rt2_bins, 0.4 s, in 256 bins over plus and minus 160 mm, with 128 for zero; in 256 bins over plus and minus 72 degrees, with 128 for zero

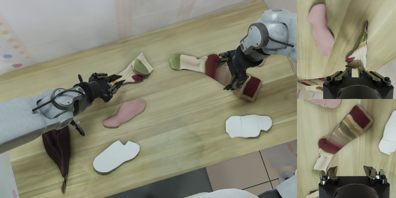R 371 -316 127, -1 24 -97, -100 -3 0, 70. L 468 -24 77, 28 -65 -71, 92 39 0, 17. Camera 143 -17 1210, 21 -6 -98, -28 -96 0

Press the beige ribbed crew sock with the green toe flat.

0 128 128 128 128 128 128 55 132 119 117 128 128 128 208
